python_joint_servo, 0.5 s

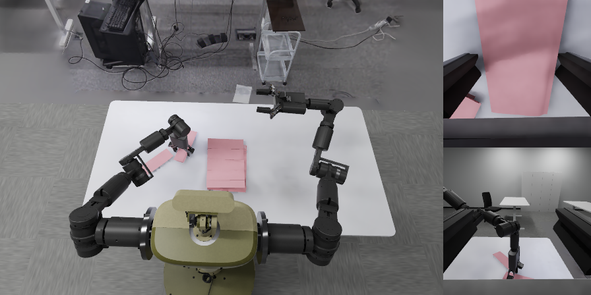R joints -32 72 97 -51 102 106 -70, 541 -178 506, 0 100 4, 100 0 4, 76. L joints -141 -100 147 -46 -37 87 -29, 532 185 3, -1 -1 -100, -29 -96 1, 73. Camera -142 -41 1379, 46 0 -89, 4 -100 2
right.servo_j([-0.557, 1.258, 1.700, -0.882, 1.783, 1.851, -1.225])
right.gripper.move(0.076)
left.servo_j([-2.464, -1.753, 2.566, -0.802, -0.646, 1.510, -0.508])
left.gripper.move(0.073)

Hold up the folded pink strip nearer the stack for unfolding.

right.gripper.move(0.077)
left.servo_j([-2.466, -1.754, 2.565, -0.799, -0.643, 1.512, -0.505])
left.gripper.move(0.064)
